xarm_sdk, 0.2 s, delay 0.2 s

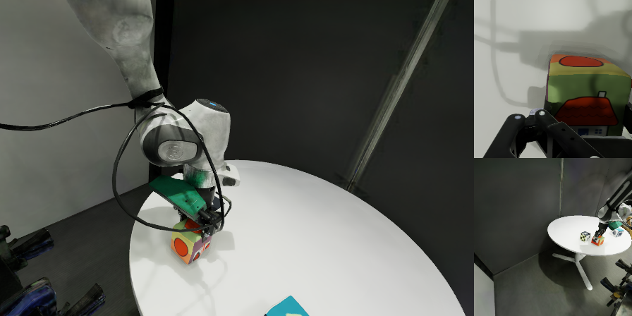R 509 -196 62, 0 0 -100, 5 100 0, 69. Camera 126 -474 524, 80 42 -43, 54 -82 20
arm.set_servo_cartesian([508.6, -195.8, 62.5, -179.9, 0.0, 177.3])
arm.set_gripper_position(704)

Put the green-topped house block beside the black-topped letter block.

arm.set_servo_cartesian([511.7, -196.8, 61.5, -179.9, -0.1, 176.6])
arm.set_gripper_position(295)
